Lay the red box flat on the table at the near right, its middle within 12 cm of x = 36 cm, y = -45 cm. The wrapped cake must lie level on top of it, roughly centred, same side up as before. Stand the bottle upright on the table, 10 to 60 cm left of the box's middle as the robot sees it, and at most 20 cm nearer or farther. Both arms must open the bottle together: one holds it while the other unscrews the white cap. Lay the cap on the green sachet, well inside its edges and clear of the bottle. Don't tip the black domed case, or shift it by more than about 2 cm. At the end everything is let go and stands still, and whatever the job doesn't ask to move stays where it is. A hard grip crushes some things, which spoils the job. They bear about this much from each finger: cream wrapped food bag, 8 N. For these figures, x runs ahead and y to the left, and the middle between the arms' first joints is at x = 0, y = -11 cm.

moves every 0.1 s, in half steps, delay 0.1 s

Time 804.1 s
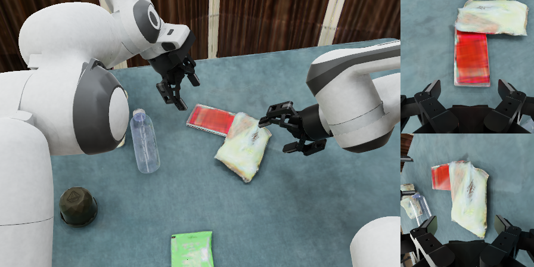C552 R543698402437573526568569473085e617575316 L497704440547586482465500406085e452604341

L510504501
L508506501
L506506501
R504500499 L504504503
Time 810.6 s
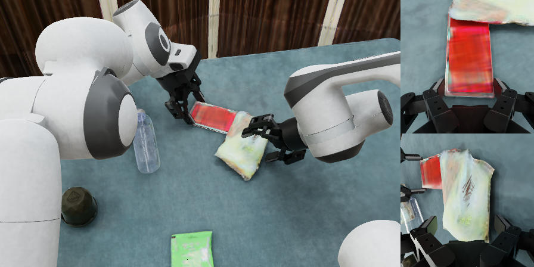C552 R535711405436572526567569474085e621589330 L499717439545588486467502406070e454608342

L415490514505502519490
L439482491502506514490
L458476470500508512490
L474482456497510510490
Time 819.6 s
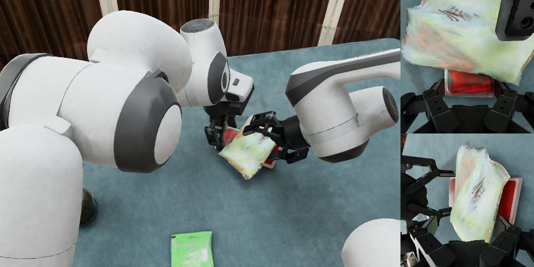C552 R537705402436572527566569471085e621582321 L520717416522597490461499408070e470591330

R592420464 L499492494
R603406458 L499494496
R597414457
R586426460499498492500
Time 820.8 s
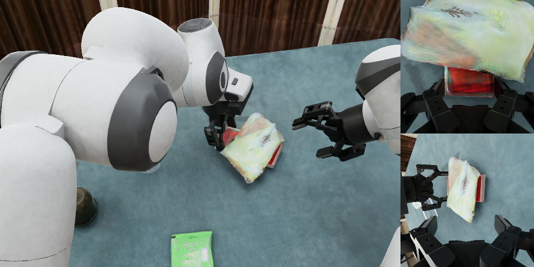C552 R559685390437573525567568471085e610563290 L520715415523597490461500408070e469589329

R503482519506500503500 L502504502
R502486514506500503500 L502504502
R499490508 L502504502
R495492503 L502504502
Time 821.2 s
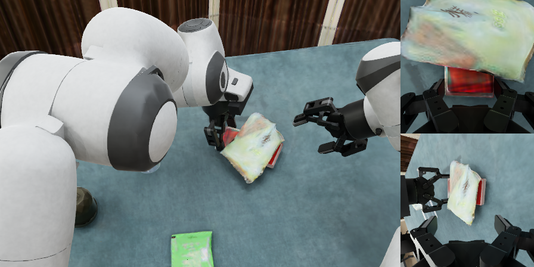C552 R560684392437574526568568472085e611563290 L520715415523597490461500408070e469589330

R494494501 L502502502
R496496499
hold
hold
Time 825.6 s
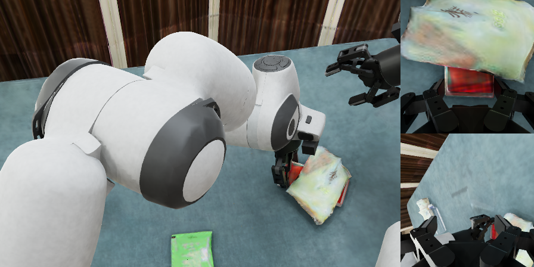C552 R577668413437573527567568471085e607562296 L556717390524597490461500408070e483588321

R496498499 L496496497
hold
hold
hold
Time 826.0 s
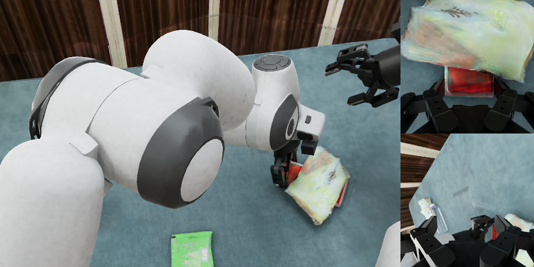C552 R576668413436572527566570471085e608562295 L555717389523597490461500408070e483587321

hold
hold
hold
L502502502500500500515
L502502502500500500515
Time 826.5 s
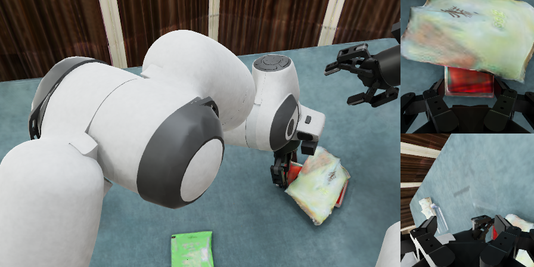C552 R576668413436572527566570472085e608562295 L555717389523597490461500408070e483587321

L502502502500500500515
L502502502500500500507
hold
hold
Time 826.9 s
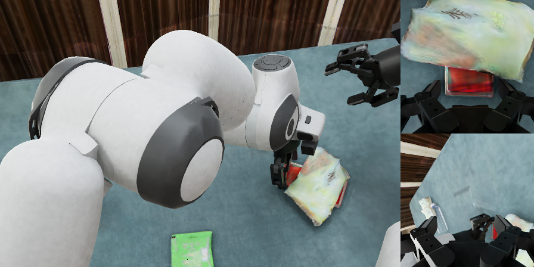C552 R576668413436572528566570472085e608562295 L555716389523597490461500408085e483586321

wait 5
L495482503
L491464507
L479438509500496502500
L464418509497492504500
L449426507495482509500
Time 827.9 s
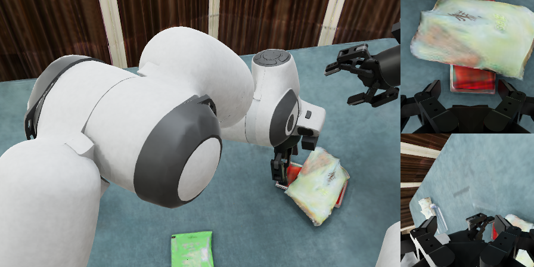C552 R576668413436572528566570472085e608562295 L554709392524597491464500407085e481584319

L435442505492472515500
L417466504487458520500
L409484503484446526500
L402494504484440528500
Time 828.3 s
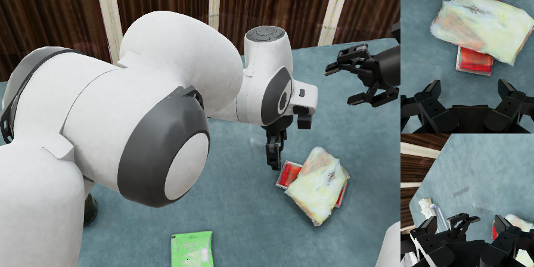C552 R576668413436572528566570472085e608562295 L546704395518598490482494402085e479580317

L402494506484436530500
L404490507484434530500
L404486509484432530500
L407482513484432530500
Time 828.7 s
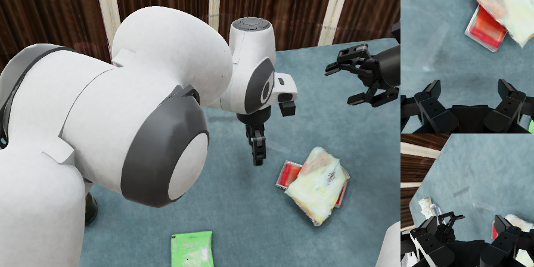C552 R576668413436572528566570472085e608562295 L529704398506599486524485404085e478579317

L409482515484432530500
L411482516484432530500
L413486518484434530500
L414490520484434530500
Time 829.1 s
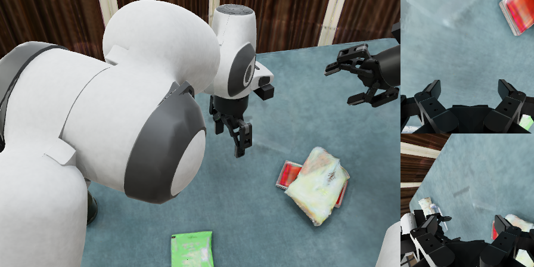C552 R576668413436572528566570472085e608562295 L516701400499598479555483418085e477579317

L416494523484434530500
L418498525483434532500
L419500527484432530500
L421502527484432530500
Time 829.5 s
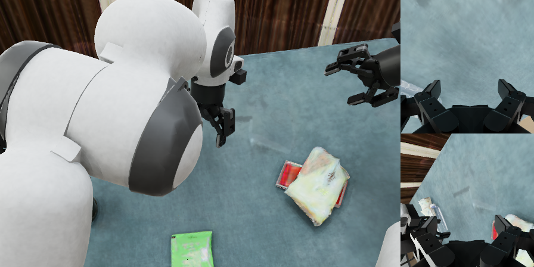C552 R576668413436572528566570472085e608562295 L501699403493595470583489445085e476582320

L421500529482432528500
L421500529482432526500
L425500530483432524500
L431500529483432522500
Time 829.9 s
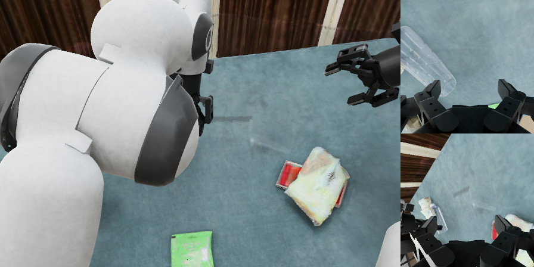C552 R576668413436572527566570472085e608562295 L486698407489591460598503479085e475587325

L438498528483432520500
L450500525486440516500
L462500523488448512500
L481502520491462507500
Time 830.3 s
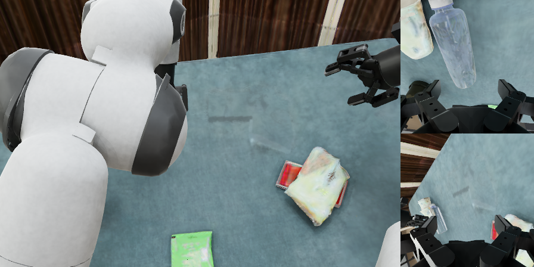C552 R576668413436572527567569472085e608562295 L472697410492587451598517513085e471593331

L494502513492472503500
L509502509494484499500
L519500507497490495500
L524500503497496494500
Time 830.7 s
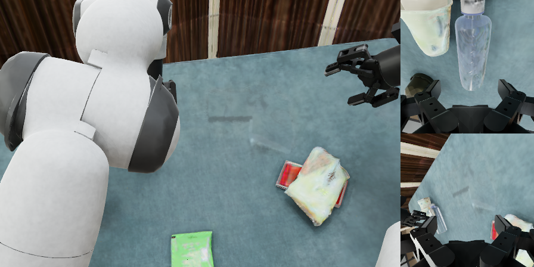C552 R576668413436572527567569472085e608562295 L470697411492586449595521521085e470596334

L524500501497498492500
L522500501497498492500
L522500501497498492500
L518502501497498492500
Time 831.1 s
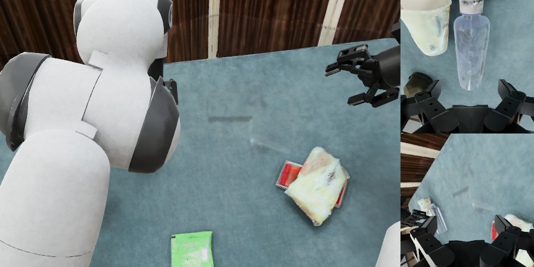C552 R576668413436572527567569472085e608562295 L471697411495585448595520523085e470597334

L512502502
L506502501
hold
hold
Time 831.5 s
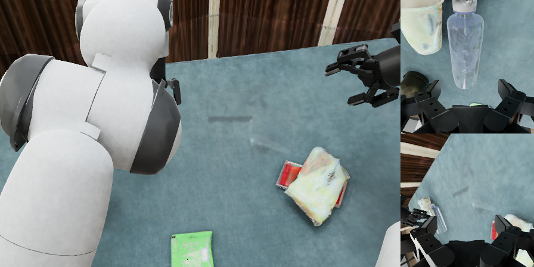C552 R576668413436572527567569472085e608562295 L473697412497585448596518523085e470598335

hold
L496498497
hold
hold
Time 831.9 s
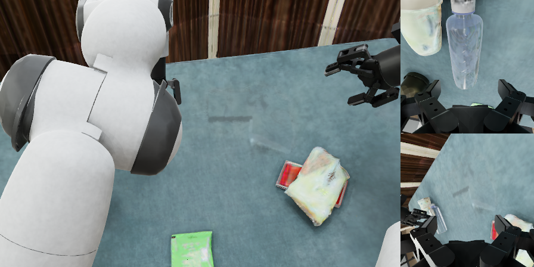C552 R576668413436572527567569472085e608562295 L473697412497585448596518522085e470599335

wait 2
L495514491500502500500
L492532485
L488556474
L484574468
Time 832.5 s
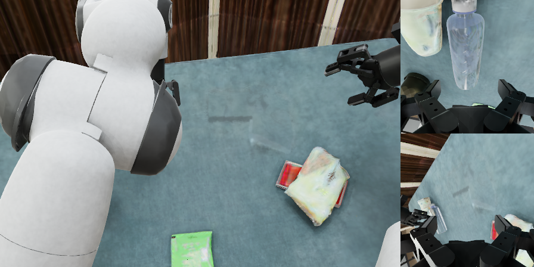C552 R576668413436572527567569472085e608562295 L472700410497585447596517522085e470599335

L487578464
L493574461
L499560465
L504548472
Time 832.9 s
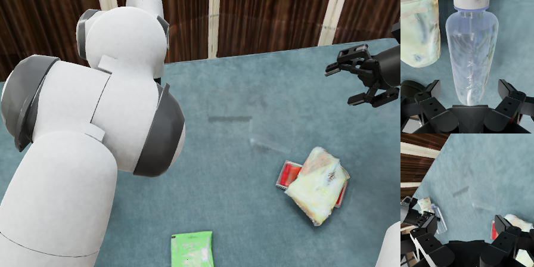C552 R576668413436572527567569472085e608562295 L469711405496584446596518521085e472599334

L506530483
L507516491
L509508495
L508504499
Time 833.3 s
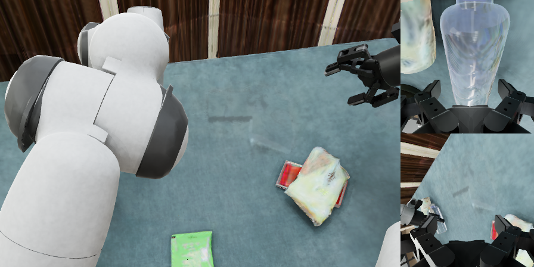C552 R576668413436572527567569472085e608562295 L469714403495584447596519521085e472599334

L508502497
L507498495
L503496494
L501494496
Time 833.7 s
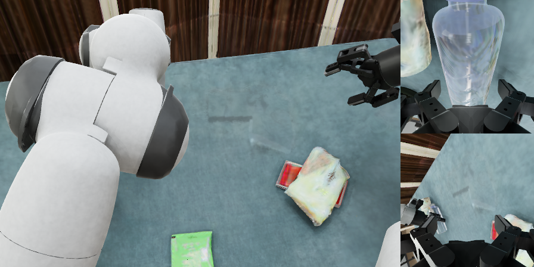C552 R576668413436572527567569472085e608562295 L470715403496585448596518521085e472598334

L498494498
L498496500
hold
hold
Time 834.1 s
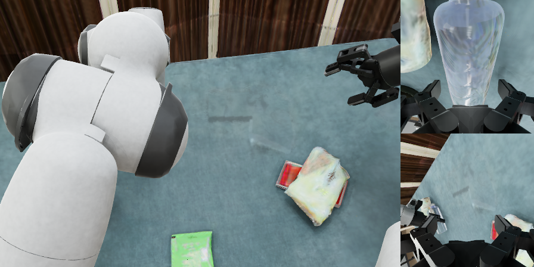C552 R576668413436572527567569472085e608562295 L470714403497585448596517521085e472597333

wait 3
L498502502
L498502502
L498502502
L498502502
L498502502500502502460
L498502502500502502460
L498502502500502502460
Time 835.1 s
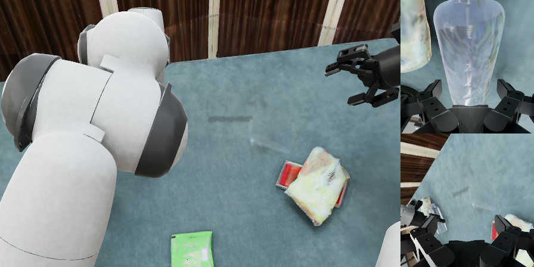C552 R576668413436572527567569472085e608562295 L470714403497585448596517522066e472597333

L498502502500502502463
L497502504500502502478
L498502502500502502481
L498502502500502502481
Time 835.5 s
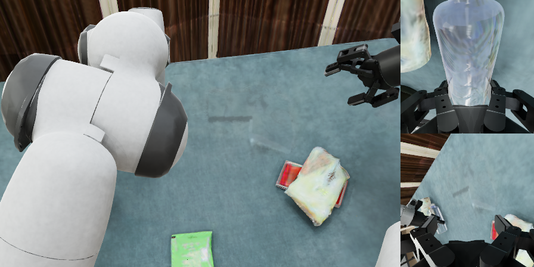C552 R576668413436572527567569472085e608562295 L470714403496585448596517521048e472597333

L498502502500502502481
L498502502
L498502502
L498502502
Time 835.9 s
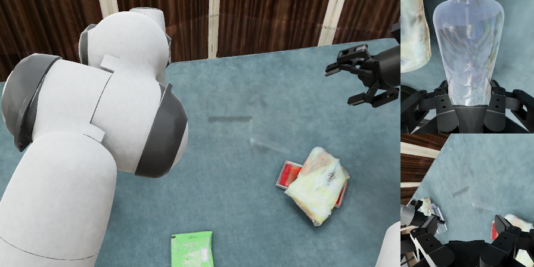C552 R576668413436572527567569472085e608562295 L470714403496585448596518520048e472597334

hold
L500486512
L501470520
L504446531500500498490
L507424535503500496490
L512422526508508489490
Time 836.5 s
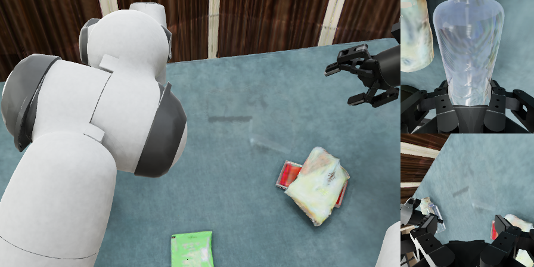C552 R576668413436572527567569472085e608562295 L470709408495586449597517519048e471597333

L518426513512514484490
L530432490520528475490
L538438477527536467490
L548450460532544460490
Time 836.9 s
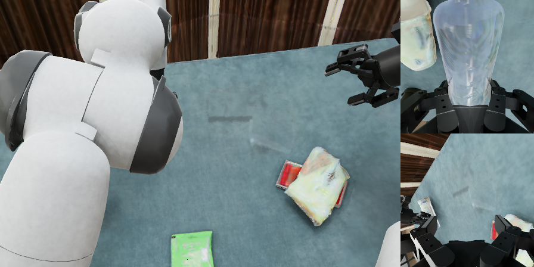C552 R576668413436572527567569472085e608562295 L473702412498591458599507510048e470592330

L552458447534548456490
L555470437537550453490
L556478433537550451490
L558484433538548449490
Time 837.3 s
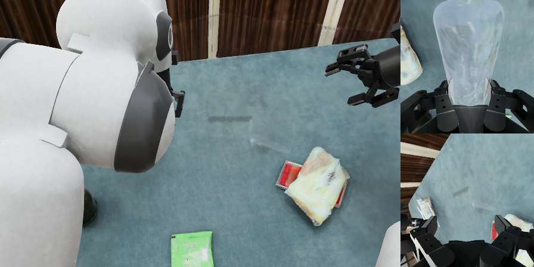C552 R576668413436572527566569472085e608562295 L481699409509597477596486477048e467579321

L558486435538546449490
L553484441538546449490
L550484444538546449490
L548482446538546449490
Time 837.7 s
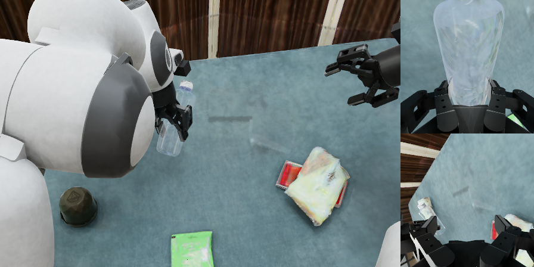C552 R576668413436572527566569472085e608562295 L489700405526596489583472452048e464572315

L547482450539546451490
R487496494496506497500 L547482452539544451490
R473494490491512495500 L547482454541544453490
R447486478483526490500 L547484456541544453490
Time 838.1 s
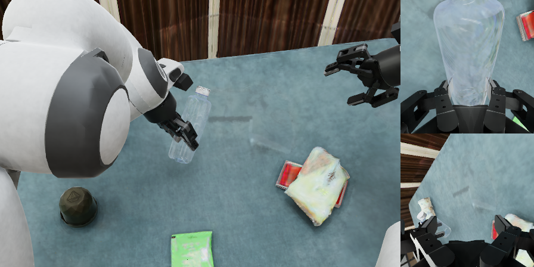C552 R575667413436572527566569470085e606561294 L497700400548588497558466426048e459569313

R428486468476538483500 L546484458541544455490
R412494453469550473500 L546484458541544455490
R407506444464556469500 L550482459539546453490
R438522451472544472500 L534484471527530465490
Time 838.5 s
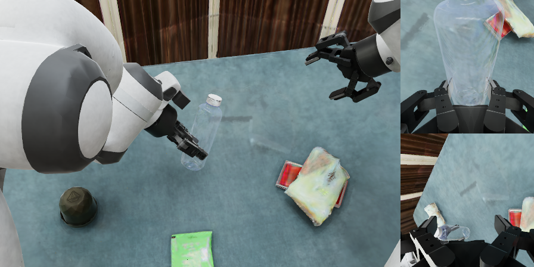C552 R560660410446579530560561448085e599558288 L504700395566576499529473408048e455569314

R442522453471544474500 L536488475527530465490
R472522468480532481500 L527492484520518475490
R460510466479538479500 L537494481525524467490
R473512474484528482500 L528494486518516474490
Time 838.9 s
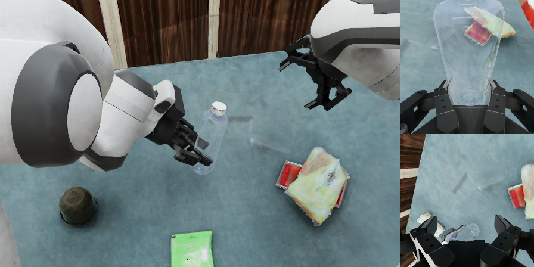C552 R549659404460587528554547430085e589554284 L508699392574567496511482402048e453570315

R450510467479538479500 L532496486520520473490
R429512460471546476500 L534496489523522469490
R410518451465556473500 L535506493523522469490
R398524449462560470500 L533518497520520471490
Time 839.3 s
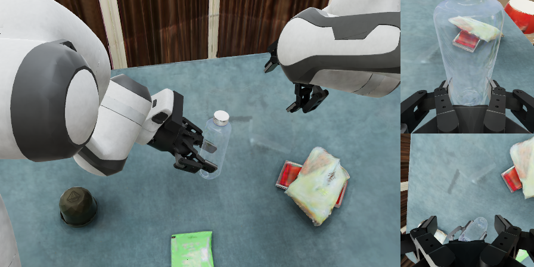C552 R538658399473594523540533414085e582553281 L511700388581558491495492400048e451572319

R399532457462558470500 L526534504513510478490
R404538466462558470500 L521540507508504483490
R420542479467550475500 L517534510504498486490
R431546488471544478500 L515524510501496490490
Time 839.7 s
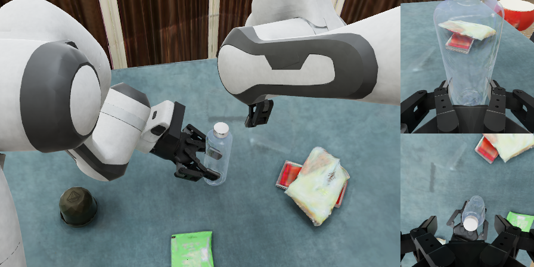C552 R519659389492599509511510401085e573552285 L513707387583554488487497401048e451577324

R452544495478532483500 L513508510501494490490
R466540499482524485500 L511496510503494490490
R483530504488512488500 L509492509503494492490
R494522503493506491500 L509492507503494492490
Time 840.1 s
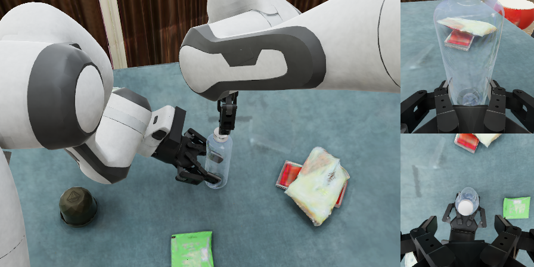C552 R513663388497600502499502400085e568552290 L513708387584553487487497401048e450579326

R499518504497502494500 L509492507501494492490
R500516500 L509492507501494492490
R500516498 L507494505501494494490
R500516498 L504496503
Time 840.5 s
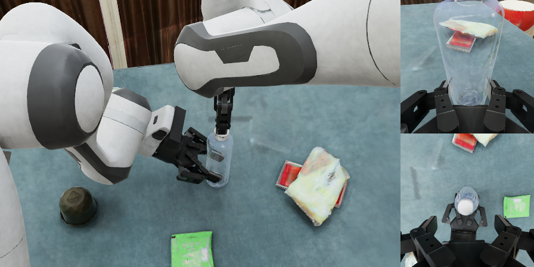C552 R513663389499600501498501400085e567552292 L514708388586551490489498401048e450579326

R500516500
R502512500
R502508502
R503502505
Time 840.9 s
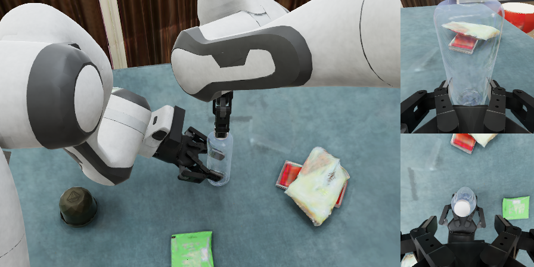C552 R513665388500600500499500400085e566553293 L515708389586550490490498401048e450579326

R503498505
R501496504
hold
hold
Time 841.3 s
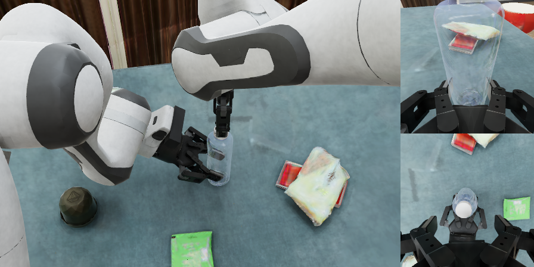C552 R513665389500600500498500400085e566553293 L515708389586550490490498401048e450579326

hold
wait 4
R504518503500500500471
R505534505500500500471
R507552507500500502474
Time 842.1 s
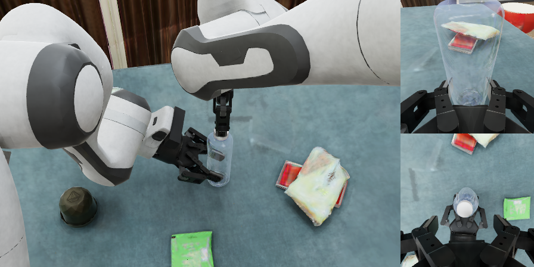C552 R513665389501600500498500400066e565553294 L515708388586550490490498401048e450579326

R507564507500498502490
R505564505
R506556503
R504536503
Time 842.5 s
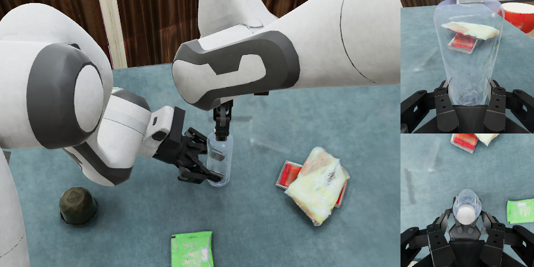C552 R514674390501600499498499400056e563553298 L515708388586550490490498401048e450579326

R504520503
R504508501
R504502501
R504502501
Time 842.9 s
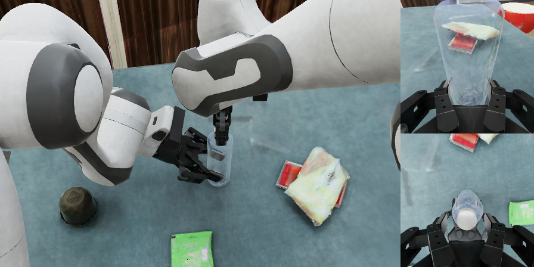C552 R514676390501600499498499400056e562554300 L515707388586550490490498401048e450579326

R504502501
R504502499
R503502496
R499500494
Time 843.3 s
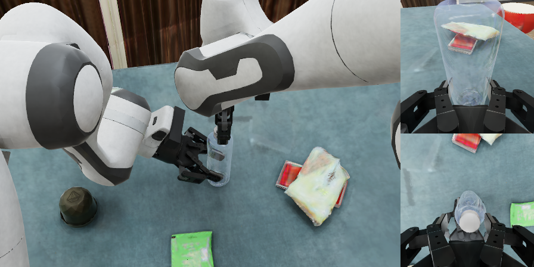C552 R515676391501600500499500400056e562554300 L515707388586550490490498401048e450579326

R495498493
R493496493
R495496495
R498496498
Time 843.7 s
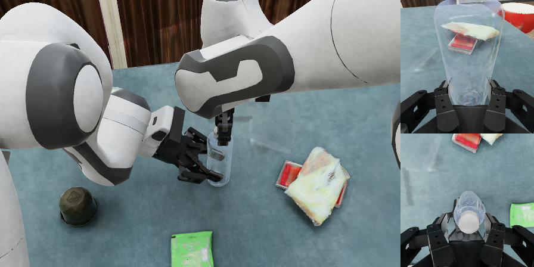C552 R514677390500600500500500400056e562554300 L515707388586550490490498401048e450579326

R500496498
R500496498500502500460
R500496498500502500460
R500498498500502500460
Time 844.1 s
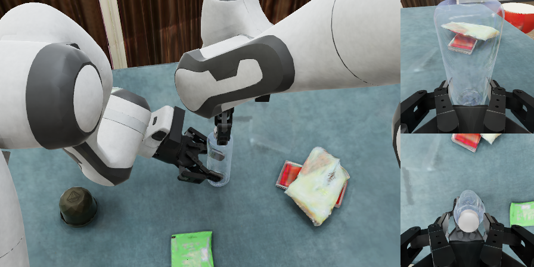C552 R514676390500600500499500400037e562554299 L514707388586550491490498401048e450579326

R500500498500502500475
R502500502500502500484 L503500496
R502500502500500500484
R502500502500500500484
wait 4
R502500502500484500490
R502500502500468500490
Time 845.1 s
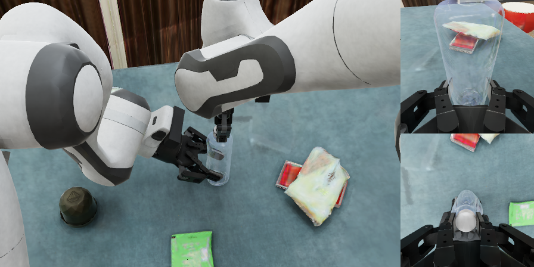C552 R514676389500600500500500400029e563554299 L514707389586550491491498400048e450579326

R502500502500436500490
R502500502500408500490
R500500502500384500490
R500500502500368498490
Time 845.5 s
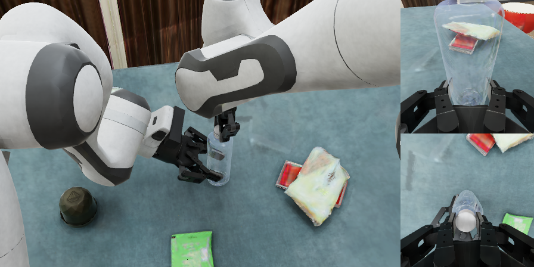C552 R514676389499600500540500408029e563554299 L515707388586550491490498400048e450579326

R500500502500360498490
R500500502500356498490
R500498502500354498490
R500498502500354498490
